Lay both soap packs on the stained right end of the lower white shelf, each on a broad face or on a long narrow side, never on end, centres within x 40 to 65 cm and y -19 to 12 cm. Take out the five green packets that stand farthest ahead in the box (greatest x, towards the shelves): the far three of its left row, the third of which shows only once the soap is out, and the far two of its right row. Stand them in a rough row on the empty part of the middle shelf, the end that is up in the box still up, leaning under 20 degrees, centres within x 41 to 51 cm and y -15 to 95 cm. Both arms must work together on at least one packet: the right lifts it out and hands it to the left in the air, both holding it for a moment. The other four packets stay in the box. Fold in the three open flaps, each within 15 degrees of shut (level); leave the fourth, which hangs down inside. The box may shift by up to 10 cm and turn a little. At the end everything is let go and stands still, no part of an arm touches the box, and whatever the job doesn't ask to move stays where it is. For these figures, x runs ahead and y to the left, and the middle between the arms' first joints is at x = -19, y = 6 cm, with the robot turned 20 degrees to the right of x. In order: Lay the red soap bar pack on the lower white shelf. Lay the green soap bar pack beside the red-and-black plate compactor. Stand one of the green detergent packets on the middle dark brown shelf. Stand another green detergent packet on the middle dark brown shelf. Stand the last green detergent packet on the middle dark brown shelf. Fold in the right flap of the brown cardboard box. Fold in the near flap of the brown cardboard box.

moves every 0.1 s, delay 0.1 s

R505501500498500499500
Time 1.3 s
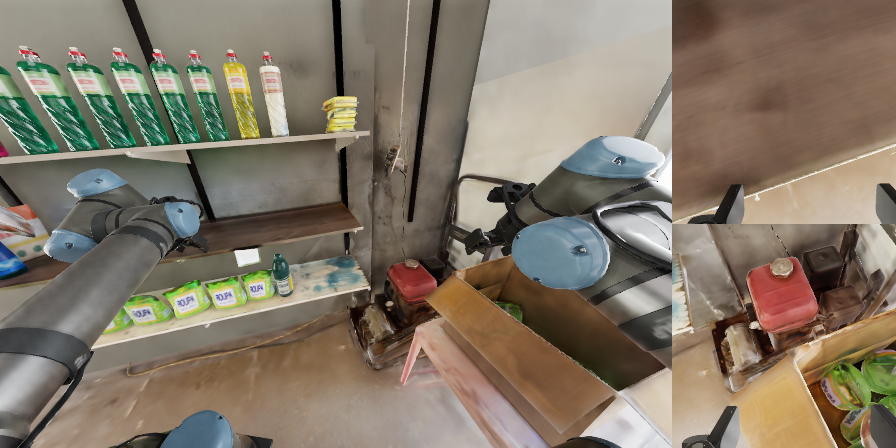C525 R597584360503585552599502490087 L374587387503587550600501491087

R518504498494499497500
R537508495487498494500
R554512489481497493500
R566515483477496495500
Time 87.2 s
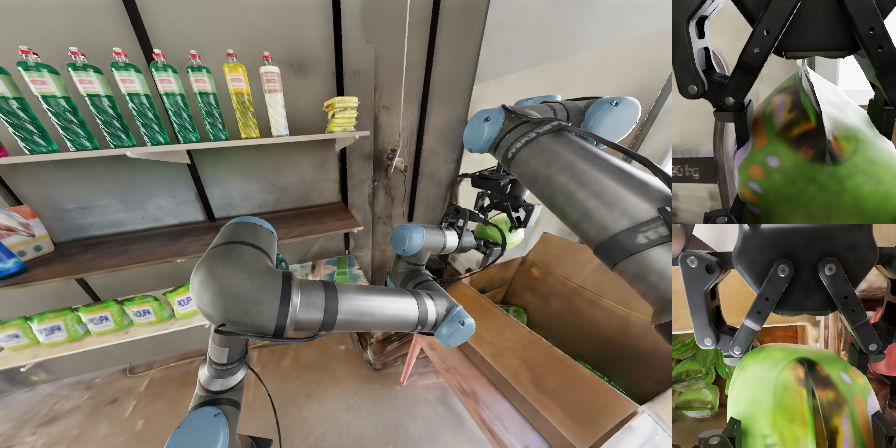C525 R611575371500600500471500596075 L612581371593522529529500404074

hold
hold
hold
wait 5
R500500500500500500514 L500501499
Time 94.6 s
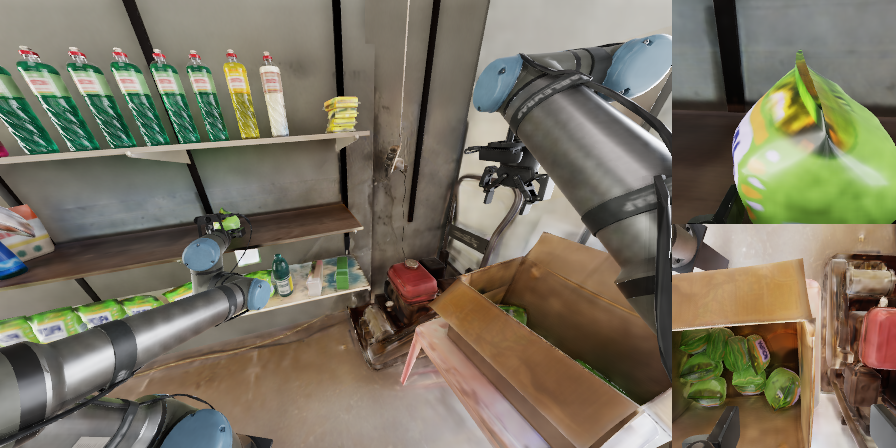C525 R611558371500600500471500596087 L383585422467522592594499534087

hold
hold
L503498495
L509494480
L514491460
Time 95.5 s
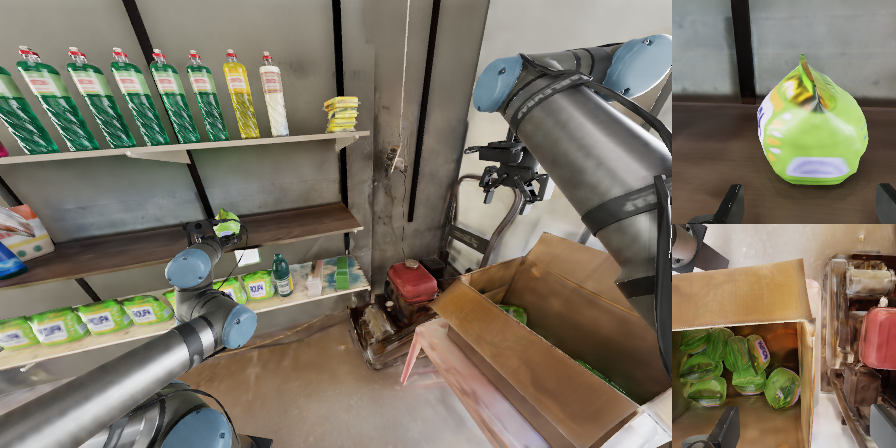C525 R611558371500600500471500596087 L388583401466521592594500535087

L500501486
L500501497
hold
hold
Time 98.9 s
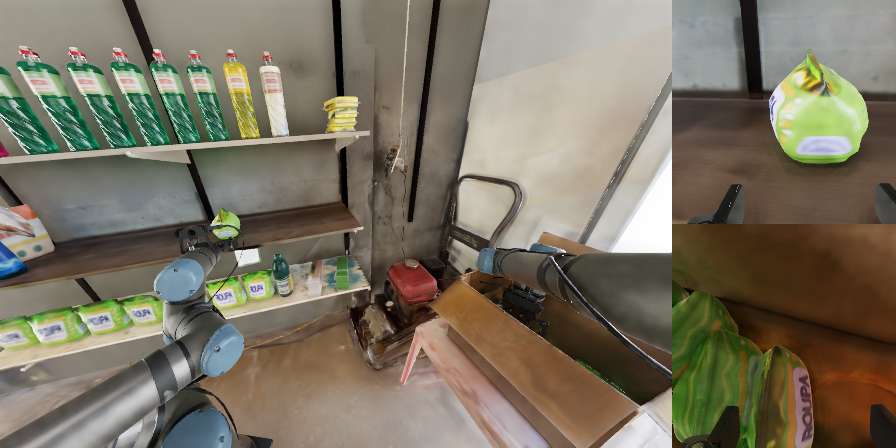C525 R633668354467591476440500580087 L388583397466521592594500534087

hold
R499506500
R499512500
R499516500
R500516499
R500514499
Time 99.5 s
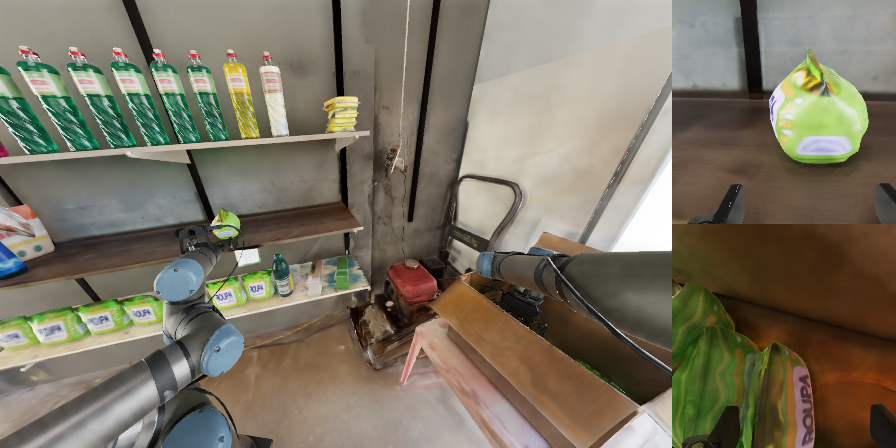C525 R633672354467591476440500580087 L388583397466521592594500534087

R500513499
R500511500
R500511499
R500510499
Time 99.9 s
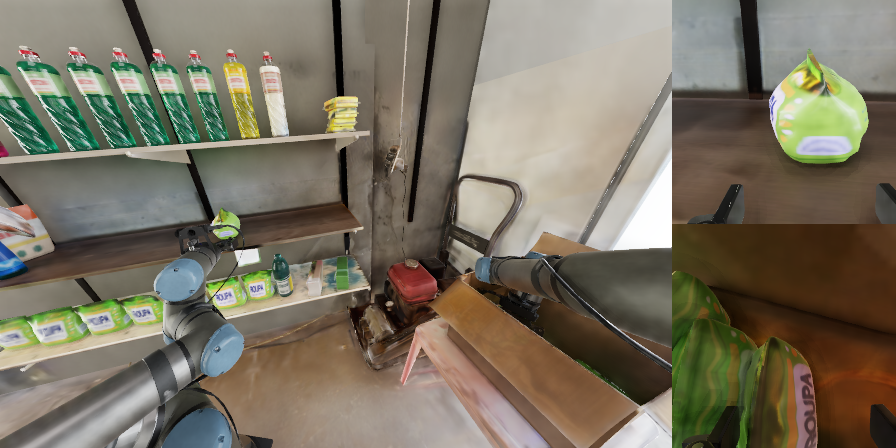C525 R633676354467591476440500580087 L388583397466521592594500534087

R500509499
R500508500
R500507500
R500507499
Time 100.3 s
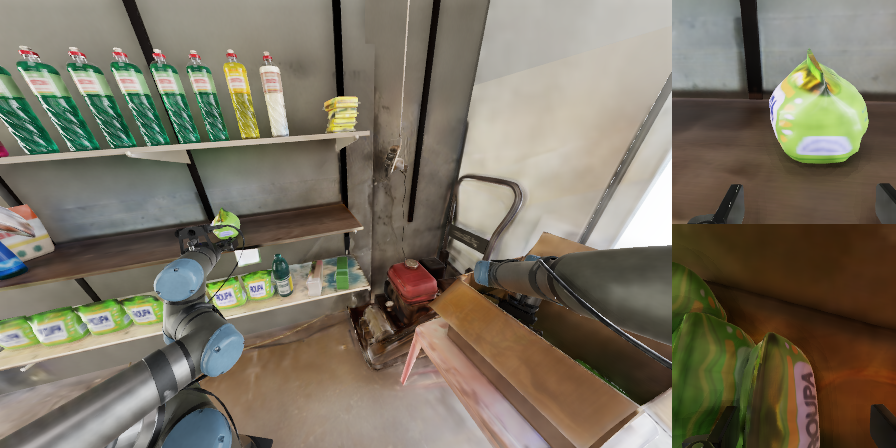C525 R633679354467591476440500580087 L388583397466521592594500534087

R500505499
R500505499
R500504500
R500505500
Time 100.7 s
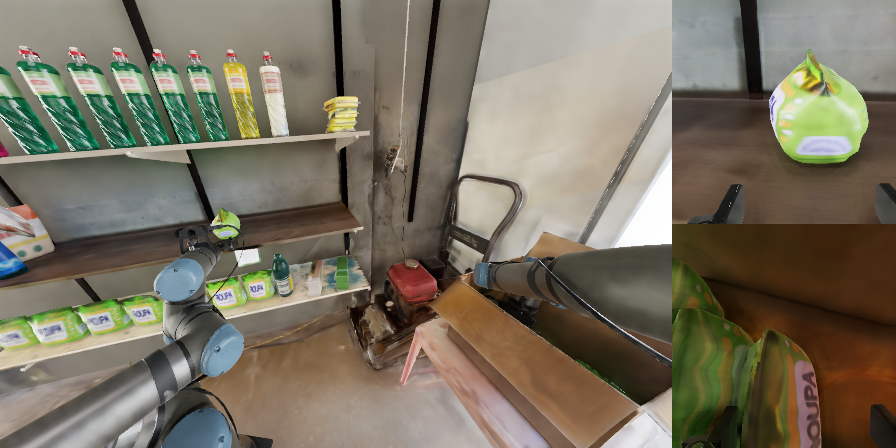C525 R633681354467591476440500580087 L388583397466521592594500534087

R500504500
R500504499
R500503499
R500503499
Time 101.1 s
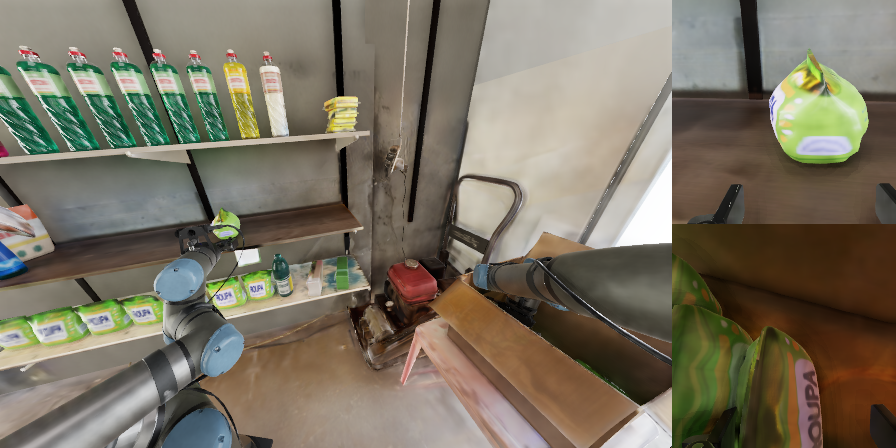C525 R633682354467591476440500580087 L388583397466521592594500534087

R500503500
R500504499
R500504499
R500504499
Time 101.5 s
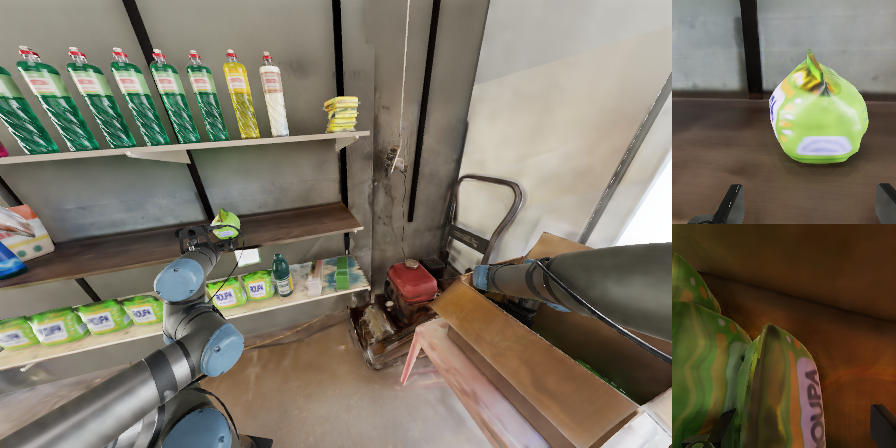C525 R633683354467591476440500580087 L388583397466521592594500534087

R500503500
R500503500
R500503499
R500503499
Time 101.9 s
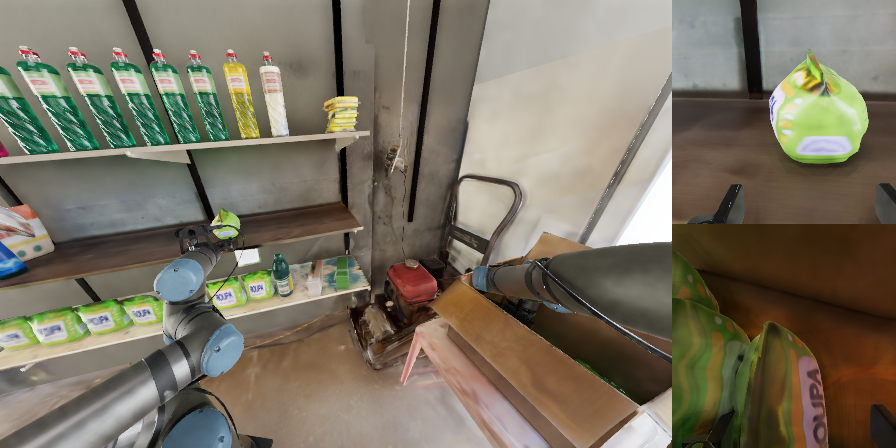C525 R633684354467591476440500580087 L388583397466521592594500534087

R499503499
hold
hold
hold
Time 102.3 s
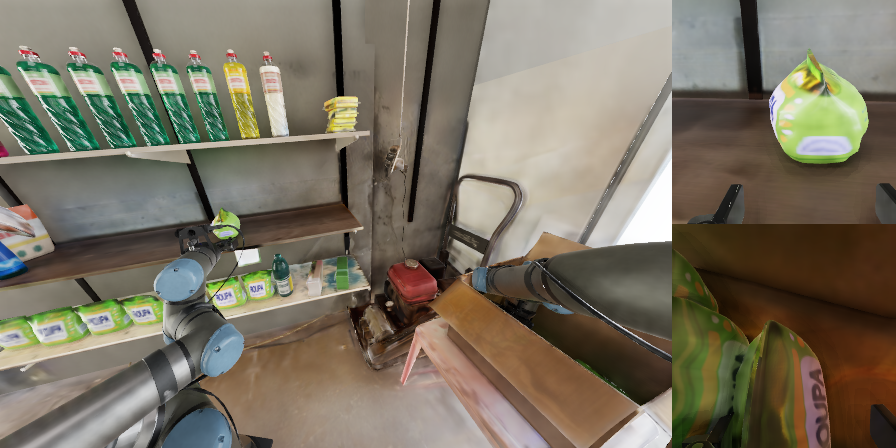C525 R633685354467591476440500580087 L388583397466521592594500534087

hold
R500498500500501500460
R500496500500501500460
R500496500500501500460
R501497501500500500460
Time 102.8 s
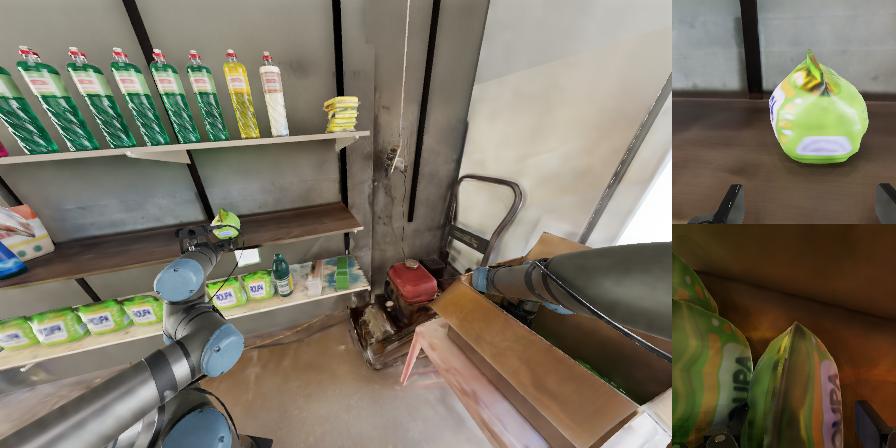C525 R633684353467591476441500581056 L388583397466521592594500534087

R501498500500500500460
R501499501500500500460
R501499500500500500460
R501499500500500500460
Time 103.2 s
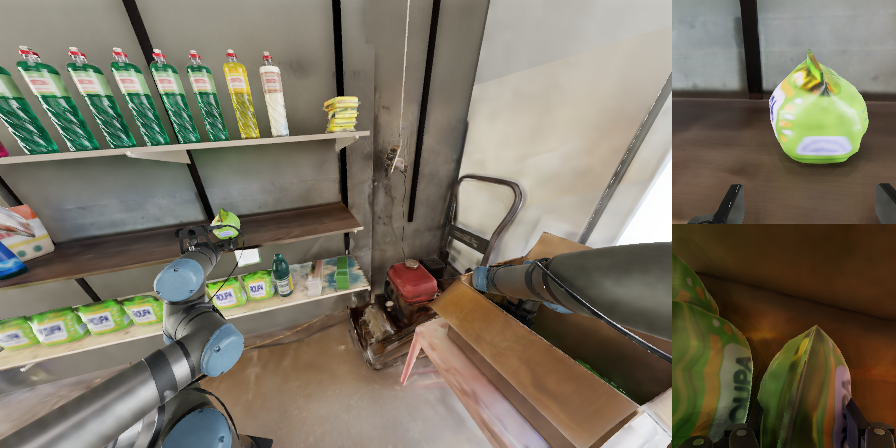C525 R633684353467591475441500581053 L388583397466521592594500534087

hold
R501491502
R502470504
R504442505
R504420502
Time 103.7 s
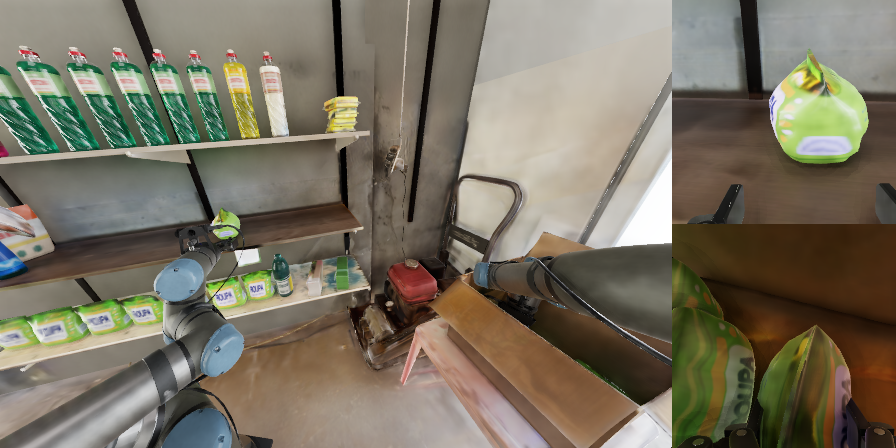C525 R634675354467591475441501581053 L388583397466521592594500534087

R502413496
R499421492
R498445492
R499473495
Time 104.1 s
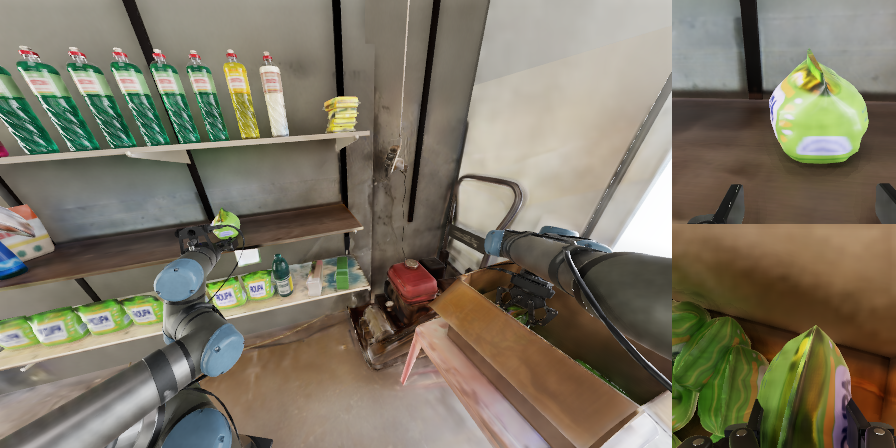C525 R634647353467591475441500581053 L388583397466521592594500534087

R500493498
hold
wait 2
R499494503
R496480512501503500490
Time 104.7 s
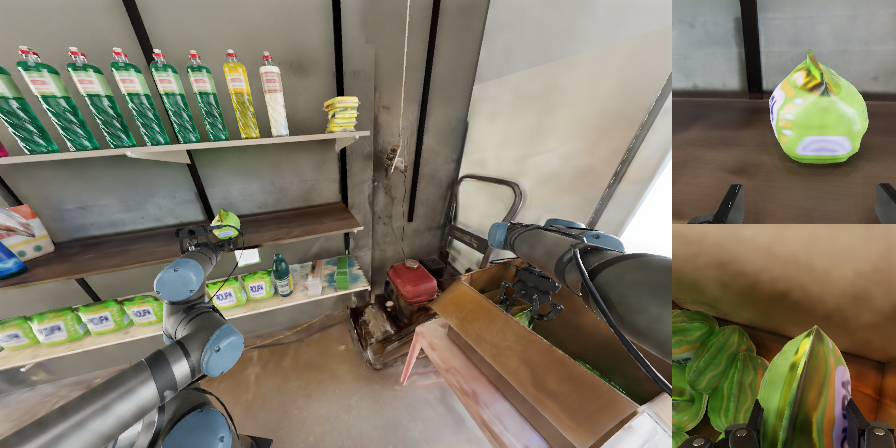C525 R634645352467591475441500581053 L388583397466521592594500534087

R491458524501506499490
R484437534501509499490
R478420538500511499490
R472410535500512500490
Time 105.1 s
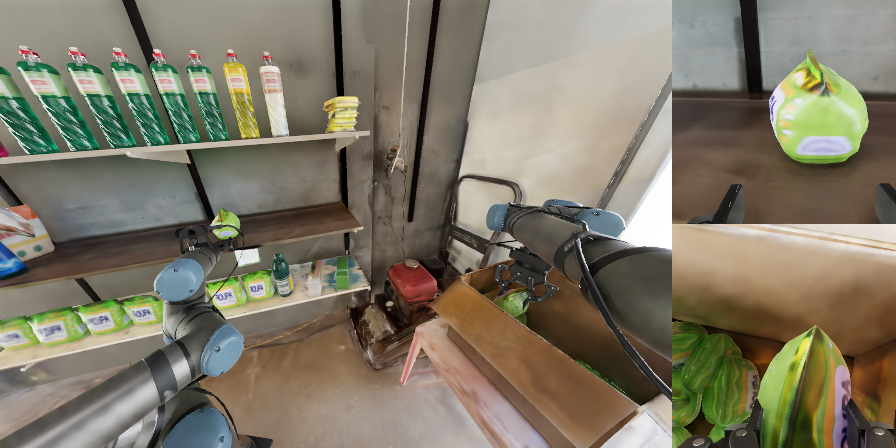C525 R629625362466592479449500586053 L388583397466521592594500534087

R467405529500513500490
R464406521500513501490
R463412513500512501490
R467424505500510501490
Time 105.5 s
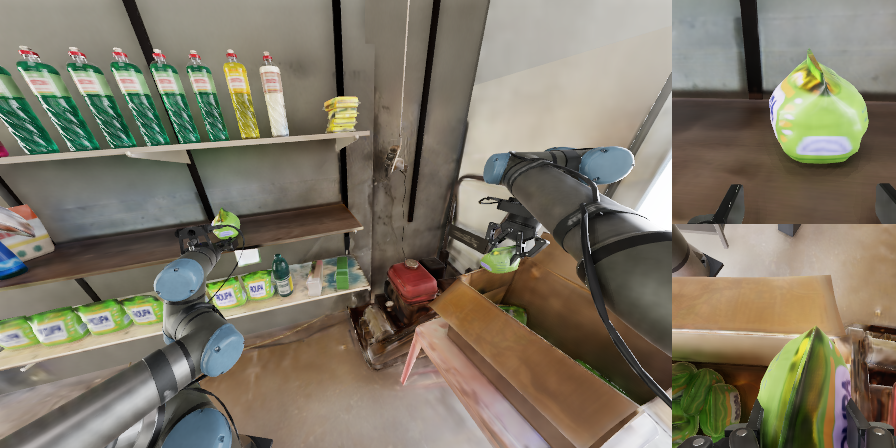C525 R617591371462592486464500593052 L388583397466521592594500534087

R473443500499508501490
R482464498499505501490
R491484499
R497497501
